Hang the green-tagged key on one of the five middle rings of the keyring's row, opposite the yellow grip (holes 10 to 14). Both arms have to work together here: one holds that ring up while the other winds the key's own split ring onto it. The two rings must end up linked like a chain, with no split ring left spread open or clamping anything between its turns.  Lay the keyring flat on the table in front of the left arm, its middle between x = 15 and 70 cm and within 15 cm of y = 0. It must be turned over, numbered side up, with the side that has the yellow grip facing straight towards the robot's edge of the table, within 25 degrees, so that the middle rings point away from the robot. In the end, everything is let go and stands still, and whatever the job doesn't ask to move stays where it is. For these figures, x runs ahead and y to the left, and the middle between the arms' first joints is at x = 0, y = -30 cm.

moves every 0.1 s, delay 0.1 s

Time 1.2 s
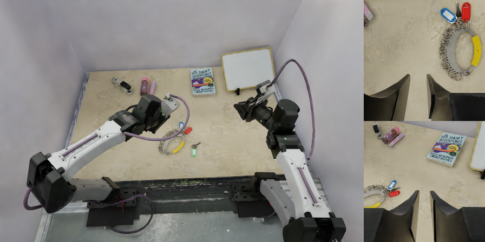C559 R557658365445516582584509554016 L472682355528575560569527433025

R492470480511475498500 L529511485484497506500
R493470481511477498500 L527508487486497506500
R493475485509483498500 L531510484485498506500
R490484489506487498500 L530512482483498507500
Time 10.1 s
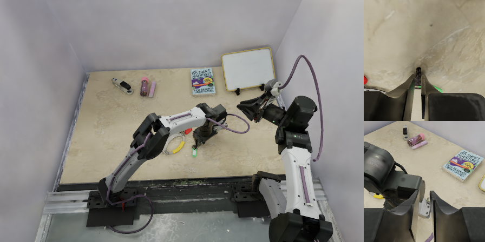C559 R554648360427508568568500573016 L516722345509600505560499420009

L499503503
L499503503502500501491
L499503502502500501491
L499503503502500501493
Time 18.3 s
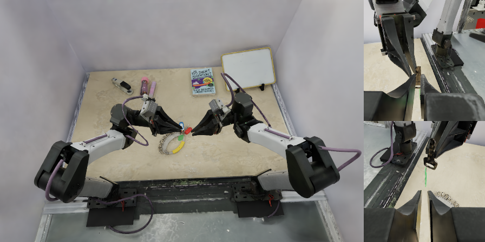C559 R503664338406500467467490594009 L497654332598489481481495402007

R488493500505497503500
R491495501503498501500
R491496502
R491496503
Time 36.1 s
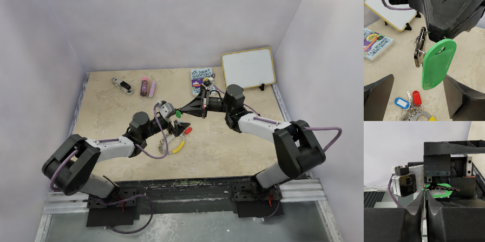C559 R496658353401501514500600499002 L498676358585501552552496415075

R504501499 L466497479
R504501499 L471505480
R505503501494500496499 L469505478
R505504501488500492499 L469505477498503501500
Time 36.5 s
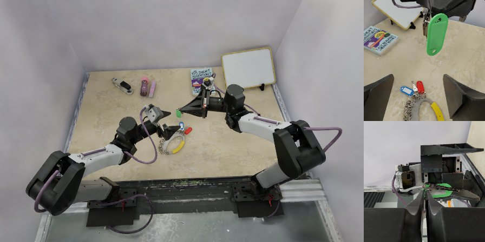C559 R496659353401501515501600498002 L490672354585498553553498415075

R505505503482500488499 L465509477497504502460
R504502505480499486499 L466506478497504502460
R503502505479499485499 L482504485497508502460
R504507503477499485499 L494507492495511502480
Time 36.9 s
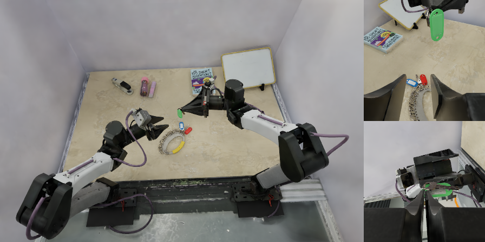C559 R497658354402515515512597481002 L479669350585496553553500415032

R505511501476499484499 L502508498494512502484
R506513501475499483499 L504502503495512502494
R506515503474499483499 L505491505498512500500
R506518504473500482499 L504486505500512499500
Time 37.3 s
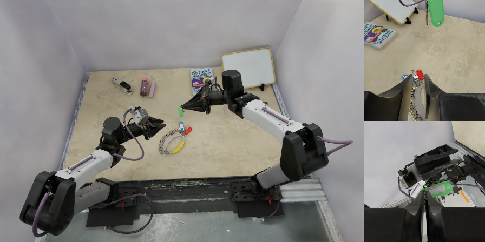C559 R499657354405529510523591465002 L480672351589501546546496411017

R507521502473502483499 L504489505499512500500
R507519501473505483499 L503489505499512500500
R508517500474507484499 L503488505499511500500
R508514502474508484499 L502489505499511500500
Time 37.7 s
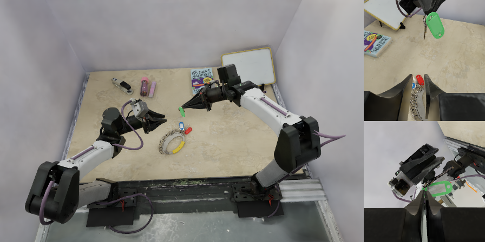C559 R500659355411546504536574444002 L481667355593500536536497407017

R508513503474509484499 L503492504498511500500
R508513504473510484499 L504493505498511500500
R508512503474510485499 L510497504497508500500
R507512502475509486499 L514499502497505500500
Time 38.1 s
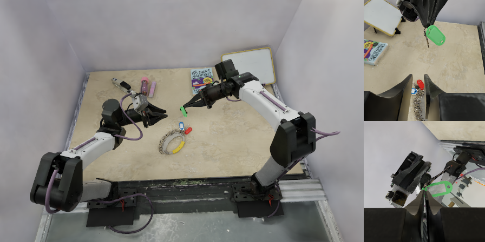C559 R502660356419559501540557428002 L483664358596499528528498404017

R506511501478508488499 L516501500497503500500
R505509500483506491499 L512500499
R505508499485505493499 L510500502
R504506499487504494499 L507499505
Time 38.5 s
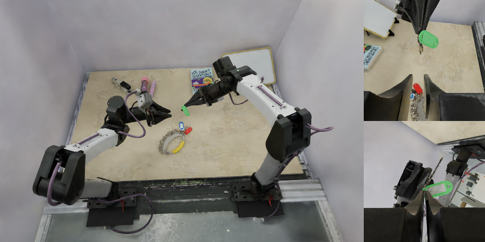C559 R503660356425566497540542419002 L487665357597500524524497403017

R503505501487504494499 L509500505
R503506501488504494499 L510500505
R503506501488504494499 L509499506
R503506500488504494499 L509499506
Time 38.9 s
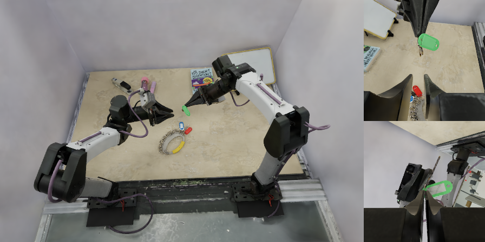C559 R503660356428569495539535415002 L490665358597500524524496403017

R502505500490503495499 L506498505
R501504500491502497499 L503499504
R501504499493501498499 L501498503
R501504499494501498499 L500498503
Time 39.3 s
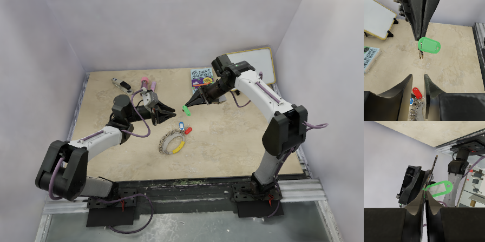C559 R504660356430571493539530413002 L491665358597500524524496403017

R501503500495501498499 L501498503
R500503500495501499499 L501498503
R500503500496501499499 L501499502
R500502500497501499499 L500500501
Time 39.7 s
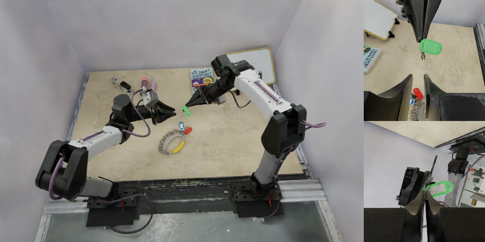C559 R504661356431572491539527412002 L491664359597500525525496403017

hold
hold
hold
hold
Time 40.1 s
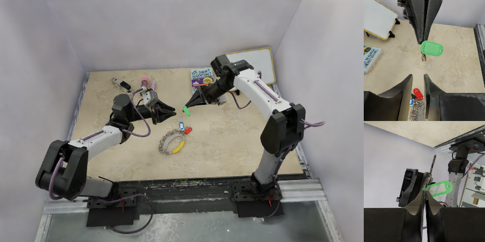C559 R504661356431572490538525411002 L491664359597500526526496403017

hold
R504508496502500493499
R507515492503500486499
R511522488504500480499
R512524484505500477499
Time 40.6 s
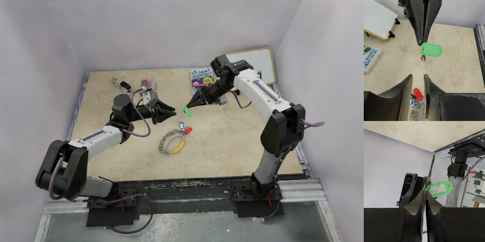C559 R505664356438578492539523411002 L491664359597500526526496403017

R514525481505500475499
R516524480506501474499
R518523481506502475499
R518521483505502477499
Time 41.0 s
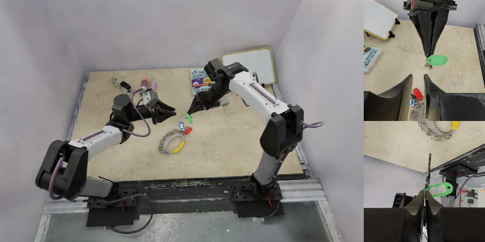C559 R507671352456590497545519413002 L491664359597500526526496403017

R517518485504502480499
R514513489503501486499
R513511490503501488499
R512509490503501489499
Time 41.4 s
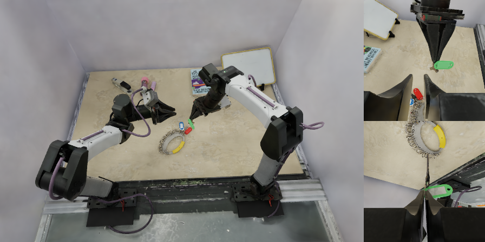C559 R510675350470595500546515413002 L491665359597500526526495403017

R511508489503501489499
R510508488503500489499
R511508488503500490499
R512508488503500490499
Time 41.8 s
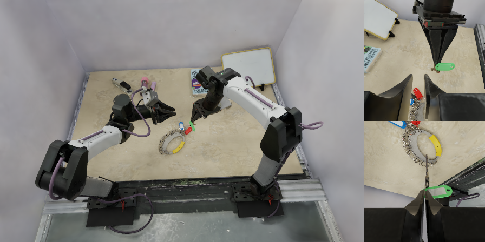C559 R511678349478597502547513413002 L491665359597500526526495403017

R510505490502500492499
R509502492502500494499
R507500493501500496499
R507500493501500497499
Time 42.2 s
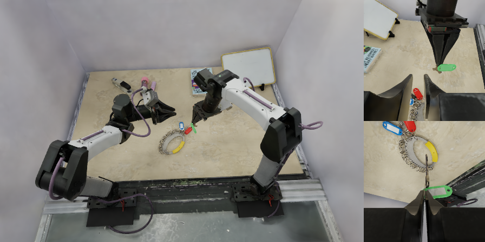C559 R512679348482598503547511413002 L491665359597500526526495403017

R506499493
R506499493
R505499493
R503500495
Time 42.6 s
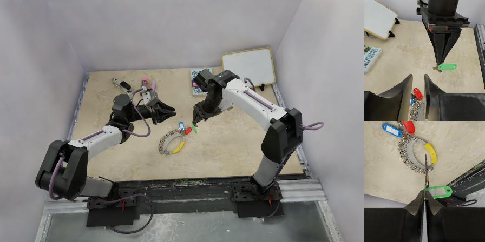C559 R513679347483599504548511413002 L491665359597500526526495403017

R502501497
R501502500
hold
hold
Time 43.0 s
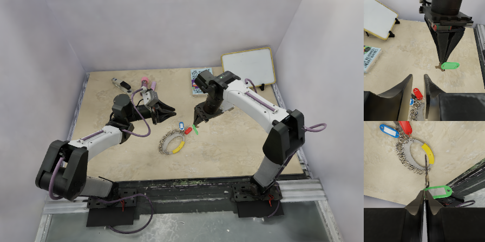C559 R514679346484599504548511413002 L491665359597500526526495403017

hold
R500500501502493500499 L485502500500500500540
R500499501504486500499 L470503500500500500540
R500499501504485500499 L469503499500500500540
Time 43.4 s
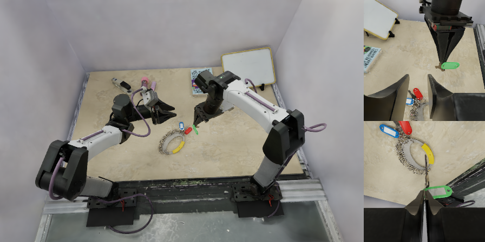C559 R514679346484599504550511414002 L489665360596500526526495404055

R499498502506480500499 L463504494500501500520
R499498503507478500499 L464501488501504500516
R499498504507479501499 L469500486502505500506
R498497505507480501499 L469500488502504500500
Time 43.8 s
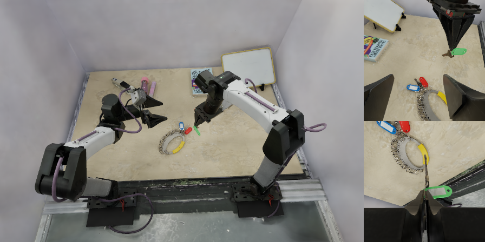C559 R516679345485599504563513424002 L476666362595501530530494405075

R497496505507481501499 L475502486502505500500
R497496506507482501499 L477502486501505500500
R496496507507484502499 L479501487502504500500
R495495508506487502499 L485499488503504500500
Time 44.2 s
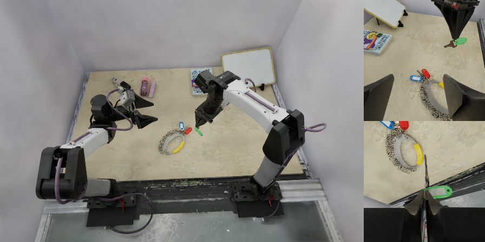C559 R517679345485599504574514434002 L468667361596501529529493404075

R495495509507482502499 L493499487503504500500
R495494510509477502499 L497499488503504500500
R494493510510472503499 L500499489503503500500
R494494510511470503499 L500500490502503500500
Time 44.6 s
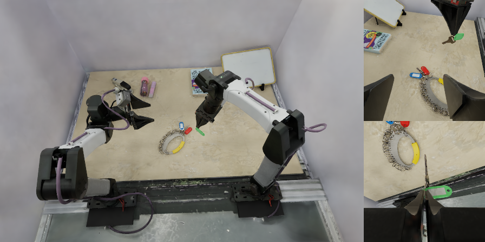C559 R518679345484598506583517447002 L467667360596501526526493404075

R493495510511469503499 L500500491502502500500
R492495510511468503499 L500500491502502500500
R492494510511467503499 L500501492
R491494510511467503499 L500501492502502500500
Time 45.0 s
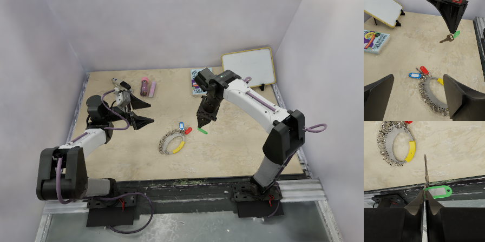C559 R520678347482598508594520471002 L467667360597500526526494404075

R490495510510467503499 L500502492502502500500
R490496510510466504499 L500502492502502500500
R489496510510466504499 L500502492
R490497510510466504499 L500500494502502500500
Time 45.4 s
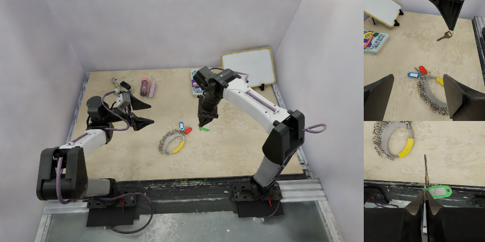C559 R521678349480597509598520500002 L467668359597500525525494403075

R489496510510466504499 L500500494
R488496510510466504499 L500500495
R487496510511467504499 L500501495
R487496509512467504499 L500502495501502500500
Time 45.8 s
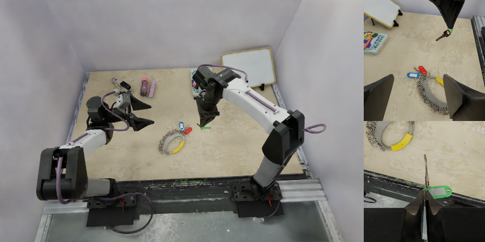C559 R522677350478597509594519528002 L467668358597500524524495403075

R486496509513468503499 L500502495
R487495508514468503499 L500503495
R488494508514468503499 L500503495
R490494508515468503499 L500504495500502500500
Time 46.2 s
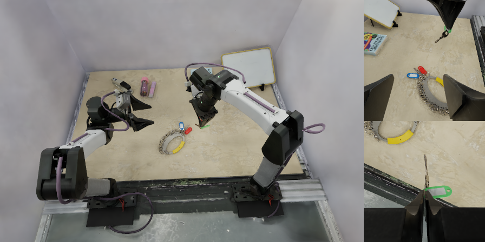C559 R520677352475596511583515554002 L467668358597500523523495403075

R492494507515468503499 L500504495
R492493506515468503499 L501504496
R491493506516468503499 L501505496
R491493507516469503499 L501506496499502500500
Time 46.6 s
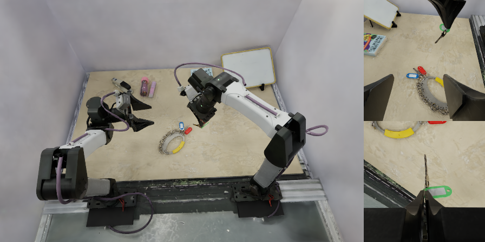C559 R519676353472595513565509575002 L467668358598500522522496403075

R491494507516469503499 L501506496
R491494508516469503499 L500506496
R490494508516468503499 L501507496
R489494507516468502499 L501507496499502500500
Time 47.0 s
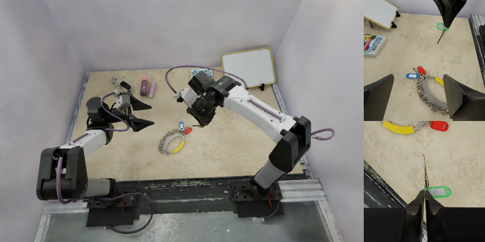C559 R519676353469594515543500590002 L467668357598500521521496402075

R488493507515468503499 L501507497
R488493507515468503499 L500505498
R489493508512476503499 L500502498
R488494507509483504499 L500501498
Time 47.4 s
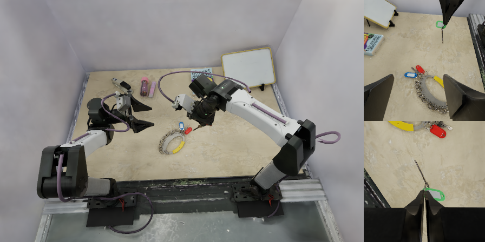C559 R518675354467593516519489598002 L468669357598500520520496402075

R487494506506489505499
R487496506504493505499
R488496505503494506499
R488496505503495506499
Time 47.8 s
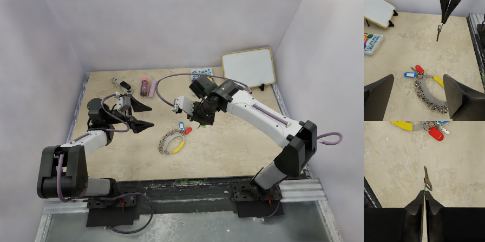C559 R517674355466592517513487598002 L468670356598500520520496402075

R489496504502496505499
R492496502502498504499
R495497501501499503499
R497498500
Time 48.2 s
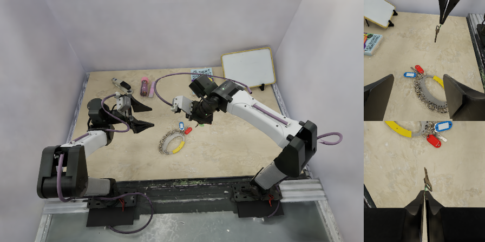C559 R514673356461591518510485598002 L468670356598500520520496402075

hold
hold
R502502499
R502502499
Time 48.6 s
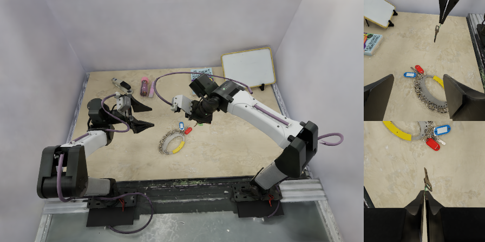C559 R514673356460590518510485598002 L468670356598500520520496402075

R501501499
hold
R501499499503493499499 L500501500
R501498499506485498499 L501501500500501500500
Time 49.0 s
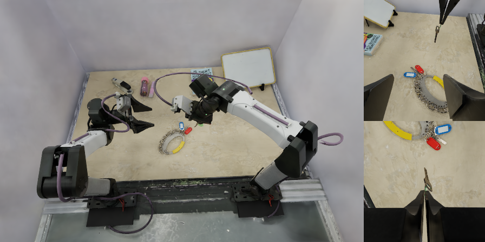C559 R514673355460590518510485598002 L468670356598500520520496402075

R500498499509478498499 L501501499
R499498499511475498499 L501501499
R496495500513479505499 L500502500
R494493502513484513499 L500502500500501500500
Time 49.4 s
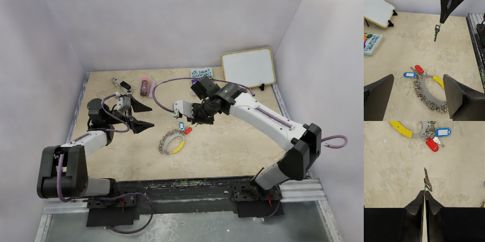C559 R514673355458589517490477597002 L468670356598500520519496402075

R492488504514489520499 L500502500
R488484508514492525499 L501503499
R487482512514494527499 L501503500499502500500
R484482512514494528499 L501503500
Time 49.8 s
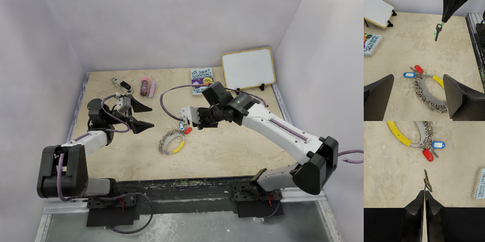C559 R513670353440577522488465593002 L468670356598500519519496402075

R483481512514494528499 L501503500
R483479512515494529499 L501501499
R483476512515494529499
R484475512515494530499 L501501499
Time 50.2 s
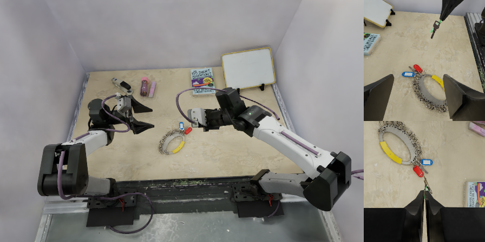C559 R512668353423558526494453588002 L468671356598500518518495402075

R484473511514494530499 L501501499500501500500
R485473510514495531499 L501502499
R485472509516494527499 L501502499500502500500
R485471509519494523499 L501502499
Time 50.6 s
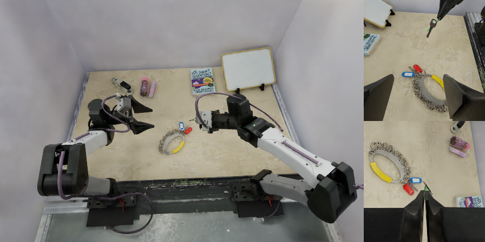C559 R510666354410534527504444583002 L468671355599500517517496402075

R485470509524493515499 L501502499
R486472510528494509499 L501502499
R487477509530494505499 L501502499
R488483509531494502499 L501502499500502500500
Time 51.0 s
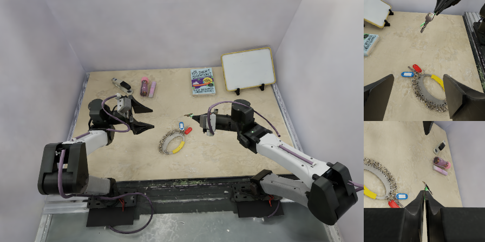C559 R506659355405517527507428569002 L468671355599500516516496401075

R487488508531494500499 L501502498
R488490508531495498499 L501502499
R488489508532495498499 L501501499
R488489507532495498499 L501501499
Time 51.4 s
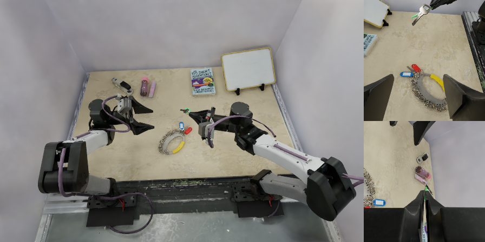C559 R503655354403510524503412548002 L468672355599500515515496401075

R489491507532495498499 L515502501
R489492506532495498499 L529502502
R489492506532495499499 L540502504
R488491505532495499499 L542500510
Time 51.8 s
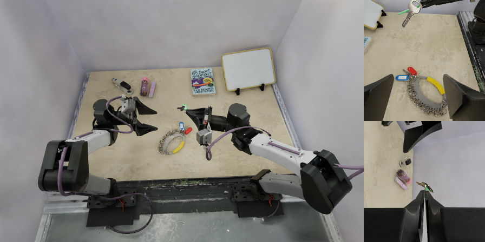C559 R499653354402505520499402521001 L476673352600500509509494401075

R491492504524497499499 L540497517501494500500
R495494503516498500499 L540494521503493499500
R498495503509499500499 L527491521504493499500
R499499503505500500499 L525491520504493499500
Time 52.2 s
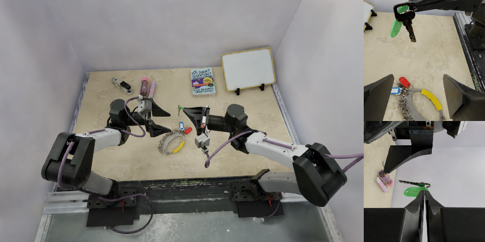C559 R497650353401501517499400502001 L489676352600501508508491401075

R499502505 L523489520504493499500
R499503505 L525488519505494499500
R499503505 L520489516504495499500
R500502504 L515490515504495499500
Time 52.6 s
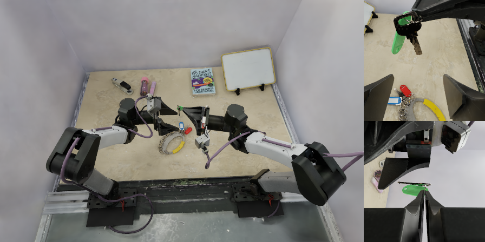C559 R497651353401501516499400500001 L496675354600501509509492401075

R501500503 L513491516504495499500
R501499502 L514490514504496499500
R501499502 L513491513504496499500
L512490513504496499500
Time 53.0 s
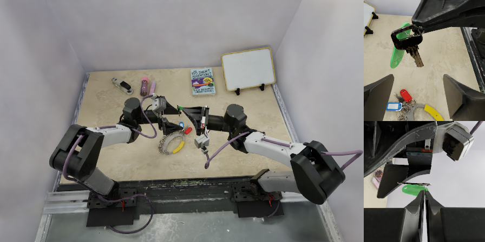C559 R497651353401501516499400500001 L499676355599502510510492401075

L511490513504496499500
L511490514504496499500
L511490513504496499500
L508490512504497499500
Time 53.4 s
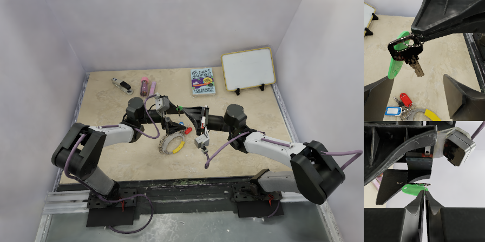C559 R497651353401501516499400500001 L502676356599502511511492401075

L505490512504497499500
L503490512503497499500
L502491511503497499500
L502491511503497499500
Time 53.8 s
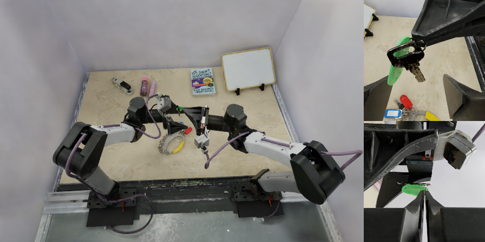C559 R497651353401501516499400500001 L503675356599501511511492401075

L502491511503497499500
L501492509503497499500
L500495506502498499500
L499499503
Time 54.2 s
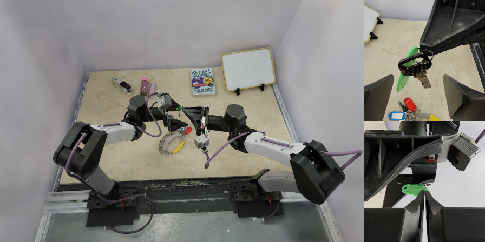C559 R497651353401501516499400500001 L503673358599500513513495401075

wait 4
L485499498
L471499497
L470499496
L463498490
